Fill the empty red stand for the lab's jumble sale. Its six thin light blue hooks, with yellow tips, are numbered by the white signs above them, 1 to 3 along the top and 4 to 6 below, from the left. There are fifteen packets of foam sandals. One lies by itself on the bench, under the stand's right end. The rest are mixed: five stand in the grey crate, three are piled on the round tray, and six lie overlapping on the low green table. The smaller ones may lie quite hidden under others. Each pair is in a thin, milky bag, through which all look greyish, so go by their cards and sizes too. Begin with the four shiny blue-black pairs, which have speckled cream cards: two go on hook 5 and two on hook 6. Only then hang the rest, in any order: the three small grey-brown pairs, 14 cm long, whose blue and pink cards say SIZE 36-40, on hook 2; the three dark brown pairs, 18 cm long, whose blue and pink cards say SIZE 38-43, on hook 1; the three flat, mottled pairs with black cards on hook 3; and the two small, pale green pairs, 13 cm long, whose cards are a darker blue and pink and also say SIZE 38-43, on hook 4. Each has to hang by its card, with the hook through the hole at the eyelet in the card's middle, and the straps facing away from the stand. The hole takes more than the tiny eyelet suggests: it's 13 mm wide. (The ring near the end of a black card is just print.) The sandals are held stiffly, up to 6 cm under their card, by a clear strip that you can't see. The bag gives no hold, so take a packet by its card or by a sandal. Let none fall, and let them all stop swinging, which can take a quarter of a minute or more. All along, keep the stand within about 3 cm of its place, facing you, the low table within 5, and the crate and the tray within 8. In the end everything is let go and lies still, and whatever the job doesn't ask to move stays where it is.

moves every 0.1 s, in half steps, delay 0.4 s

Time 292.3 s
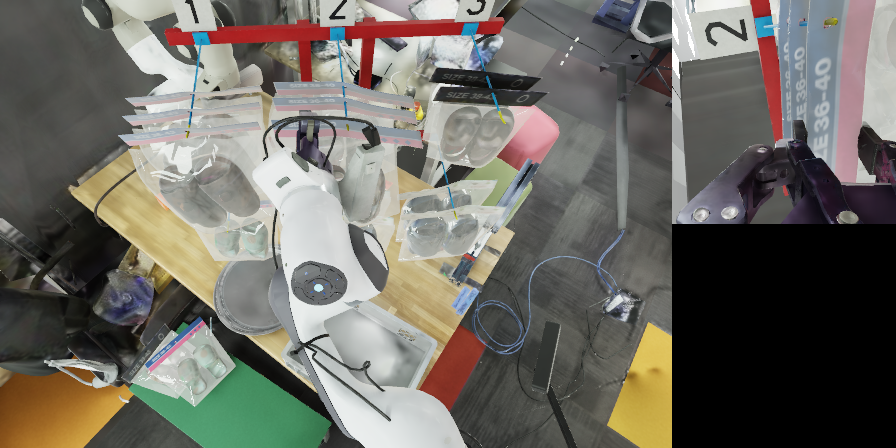C560 R488642385491524597487596475041e540680229

hold
hold
hold
hold
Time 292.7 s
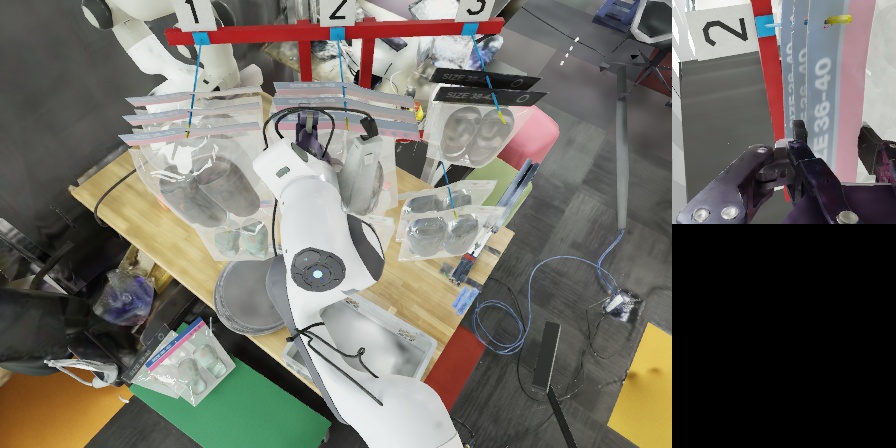C560 R488642388491524597487596475041e539681232

R500500500502500500515
R500500500502500500515
R500500500502500500515
R500500498500502500508
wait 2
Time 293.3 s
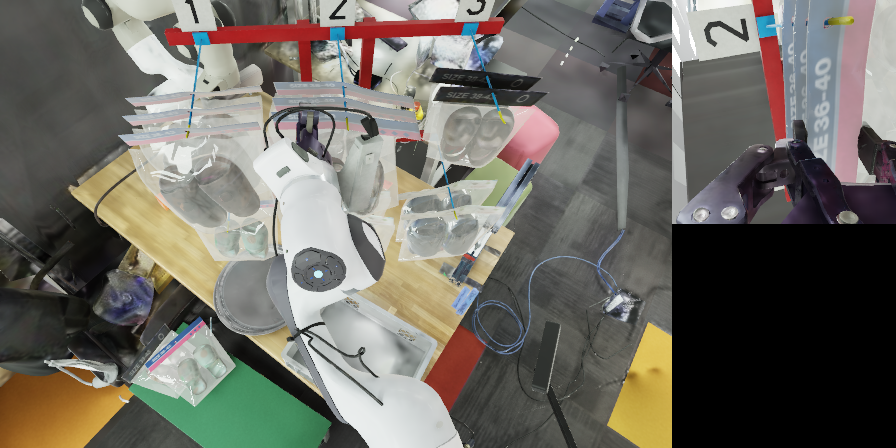C560 R488641388491523597488596476048e539681232

hold
hold
hold
hold
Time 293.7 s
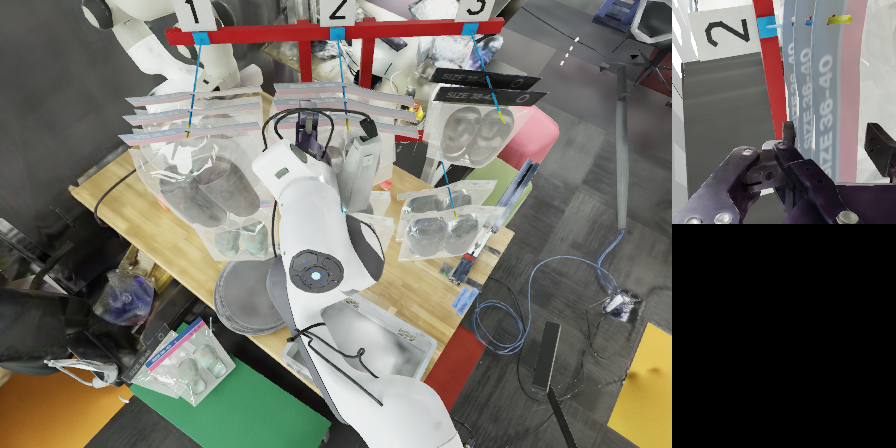C560 R488641388491523597487596476056e539681231

hold
R502500477
R505500453
R509500413
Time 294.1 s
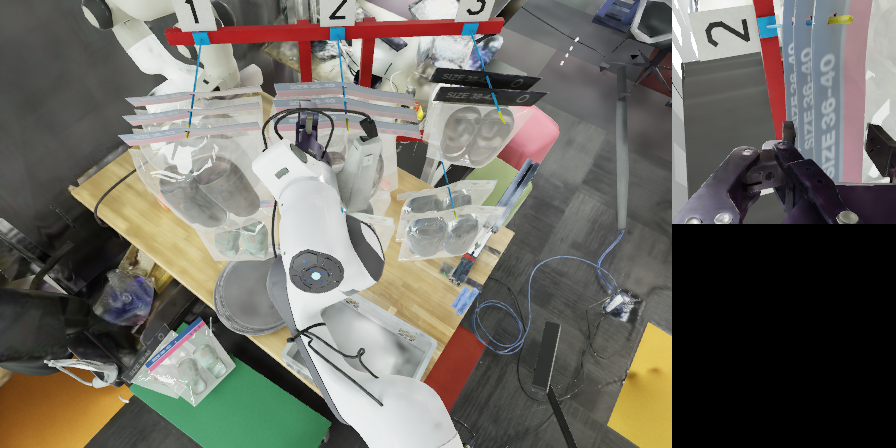C560 R488641388491523597487596476056e539681231

R513498394
R480536396493494496500
R448572410485490489500
R418602438480488486500
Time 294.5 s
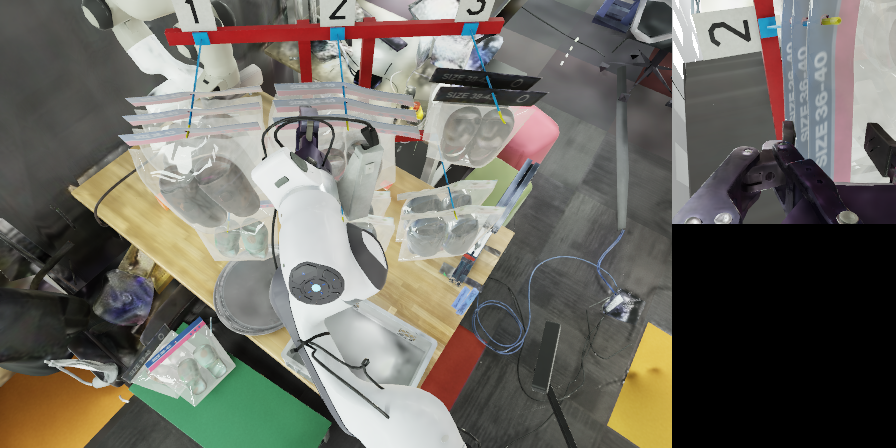C560 R489641379491523597487596476056e543679224

R420600452482488484500
R420604460481486482495
R418606463481484482495
R421604466481484482500
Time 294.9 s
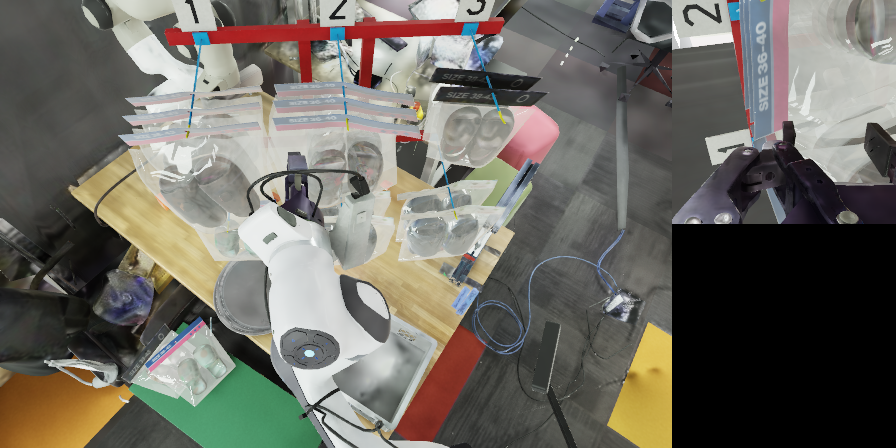C560 R480653361488532594495594467056e550678211

R418606471482484484500
R419610473482484484500
R421610472483482484500
R423608474483482484500
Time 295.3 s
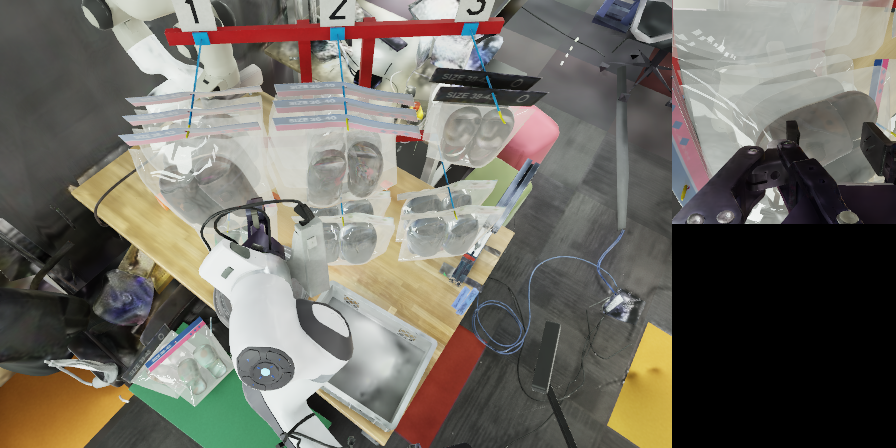C560 R463675352483546587512589455051e549678211

R424608476484484485500
R422612478484484485500
R422614478486484487500
R427612479487484489500
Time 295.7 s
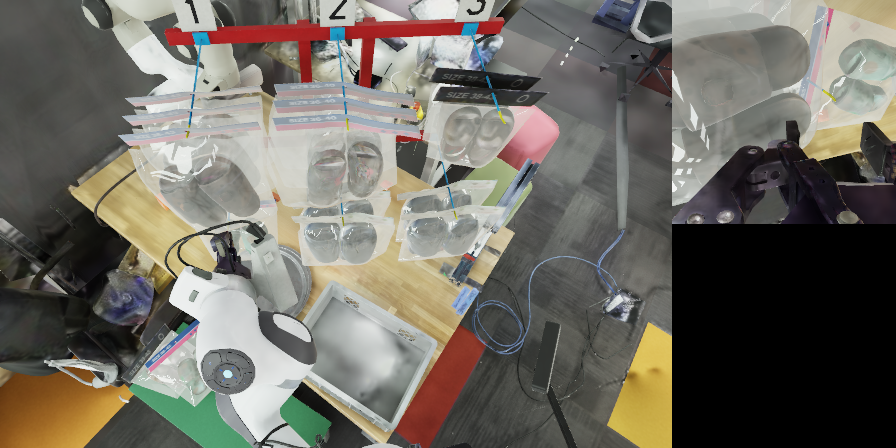C560 R447698347480559578528580447051e544678215

R427612481487484489500
R429616481485484491500
R428614483486484493500
R430616485486486493500
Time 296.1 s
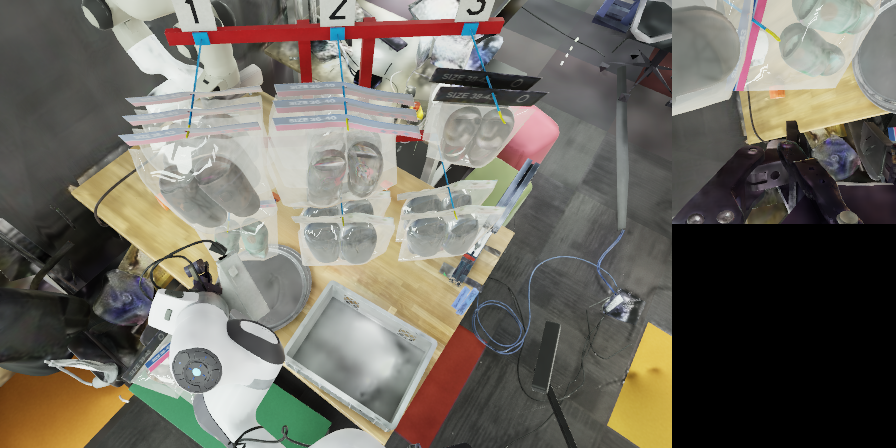C560 R431722342478569569543571443051e537679221

R430616483488486495500
R429616481489488497500
R434616482489488499500
R434616484489488499500
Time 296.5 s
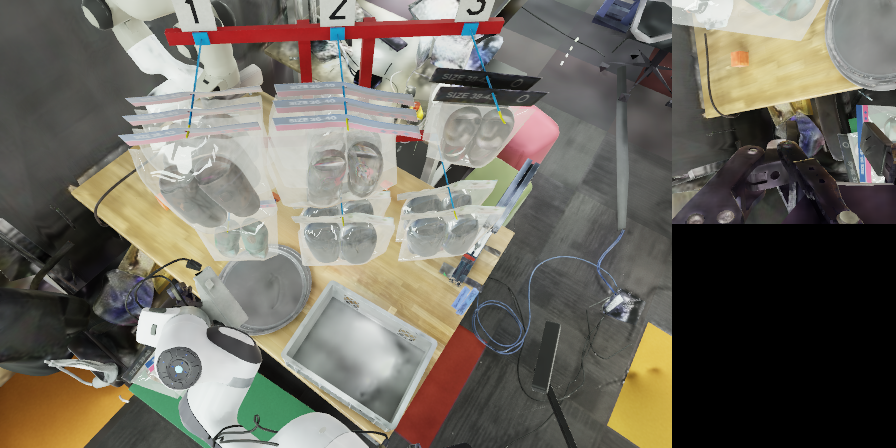C560 R417747338476577559553561442051e526683229

R432616484490488500500
R434620484490490500500
R436618483490490502500
R437618481491492504500e451560551
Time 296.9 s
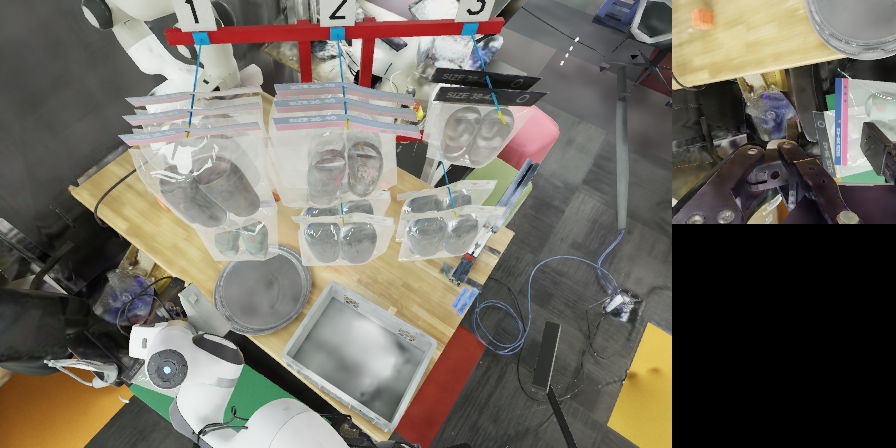C560 R404772333474582551560555442051e515689237

R437620481491492506500
R440620482492492508500
R437622481492492508500
R439620480492494510500
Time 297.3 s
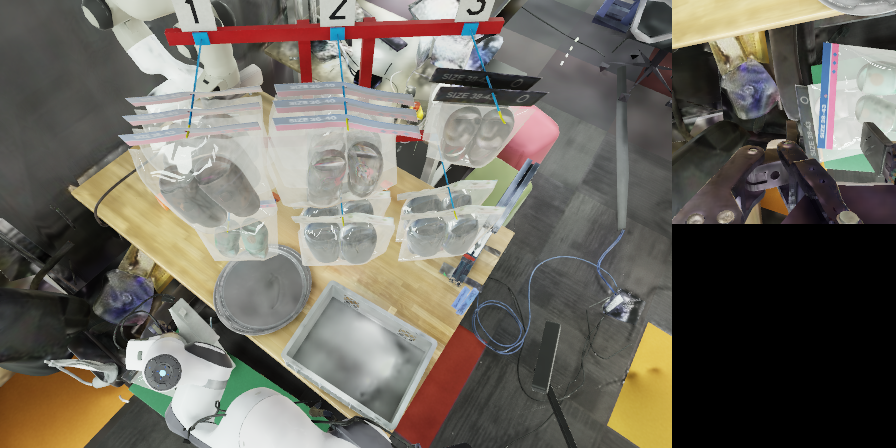C560 R391798328470585542564551443051e503700245

R440620482493496512500
R445618485495496512500
R446614491497496511500
R456578507500498506500
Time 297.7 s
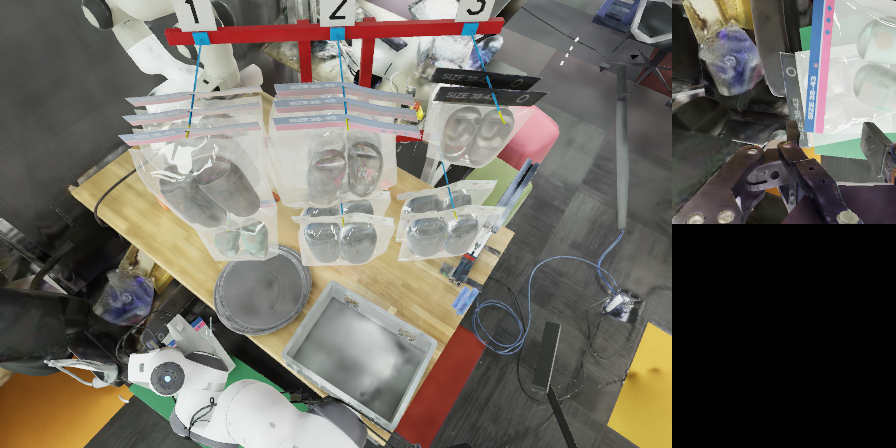C560 R379824324463586535564551443051e493716254

R468548520
R484512518
R493502504
R500500498
